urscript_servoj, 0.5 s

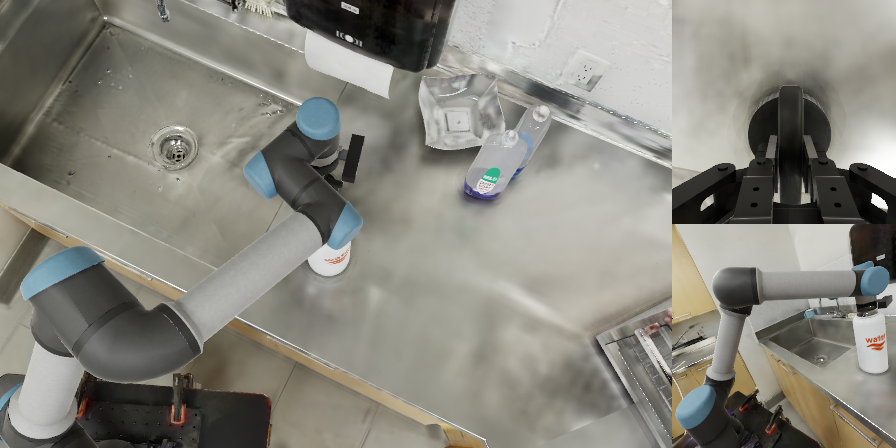R joints -222 -53 70 -106 -90 57, 631 -394 313, 0 0 -100, -99 17 0, 14. Camera 113 -452 1628, 30 2 -95, 6 -100 0
servoj([-3.8827, -0.9283, 1.2135, -1.8579, -1.5696, 0.9955])
rq_move(212)

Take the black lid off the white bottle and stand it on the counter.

servoj([-3.8801, -0.9518, 1.1895, -1.8219, -1.5793, 0.9832])
rq_move(71)
